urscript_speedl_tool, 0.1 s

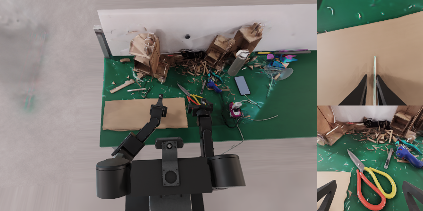R 249 1013 489, -4 38 92, 100 -2 6, 100. L 11 1103 477, 9 88 46, 98 0 -19, 14. Camera 1130, 0 91 42, 100 0 0

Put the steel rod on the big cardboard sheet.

speedl(in_tool([0.000, 0.000, 0.000, 0.00, 0.00, 0.00]), a=5) # right
rq_move(2) # right
speedl(in_tool([0.145, -0.199, -0.023, -0.03, -0.20, 0.24]), a=5) # left
rq_move(196) # left
